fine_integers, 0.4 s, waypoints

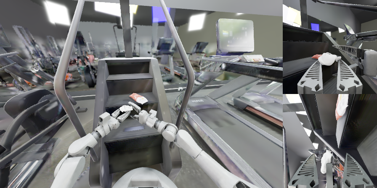R 542 118 853, 60 80 0, -3 2 -100, 118. L 527 152 858, 85 -53 0, -53 -85 0, 68. Base. Head 0 30. Camera 43 25 1288, 87 0 -50, 0 -100 0
54214,11776,85300,-15025,5308,-4842,11841,52730,15164,85764,19082,-5451,19083,6780,0,0,0,0,5240

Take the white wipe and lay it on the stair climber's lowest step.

55719,14130,86294,-15235,4647,-4673,11843,52796,15120,85817,19064,-5446,19092,6735,-7,0,-11,0,5241
